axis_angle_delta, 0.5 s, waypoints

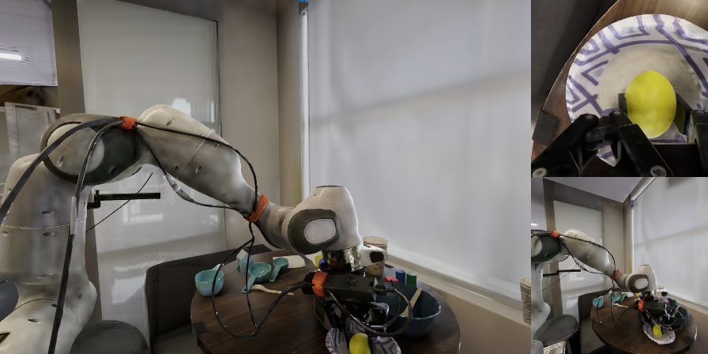R 572 -169 28, 9 -18 -98, -45 87 -21, 45. Camera 165 -555 427, 44 90 -7, 90 -44 -2

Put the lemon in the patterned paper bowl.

position: 0.0 0.0 0.2; rotation: 0.00 -0.15 0.99 0.1; gripper: 6.2
